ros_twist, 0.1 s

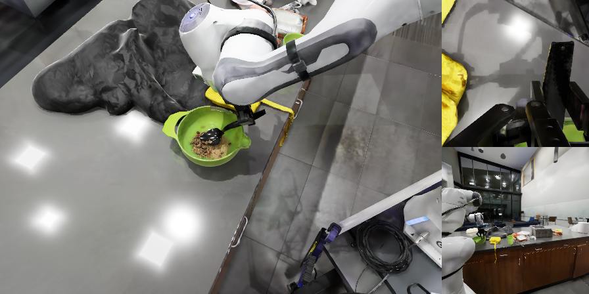R 429 346 112, -14 -35 -93, -93 38 0, 20. Camera 36 618 746, 47 -21 -86, -43 -90 -1

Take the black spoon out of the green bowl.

twist: {linear: {x: -0.006, y: -0.003, z: 0.028}, angular: {x: 0.00, y: 0.00, z: 0.00}}
gripper: {position: 0.000}
